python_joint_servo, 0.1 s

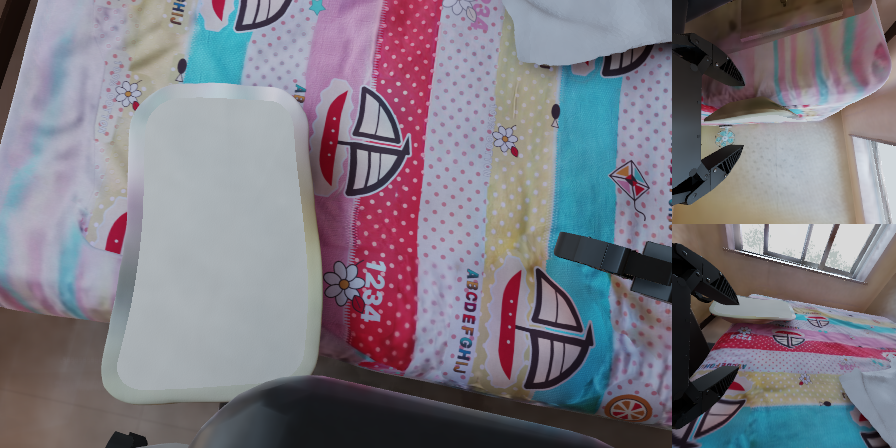R joints 17 -58 -4 -112 -104 58 3, 318 -213 205, 27 75 -60, 9 -64 -76, 94. L joints 61 11 0 -81 90 -1 -66, 32 270 72, 98 -14 -14, 13 -10 99, 94. Camera 149 27 929, 21 3 -98, 15 -99 0
right.servo_j([0.305, -1.019, -0.070, -1.946, -1.820, 1.015, 0.046])
right.gripper.move(0.094)
left.servo_j([1.069, 0.185, 0.006, -1.421, 1.569, -0.014, -1.154])
left.gripper.move(0.094)

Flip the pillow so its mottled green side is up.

left.servo_j([1.014, 0.175, -0.066, -1.351, 1.612, -0.051, -1.196])
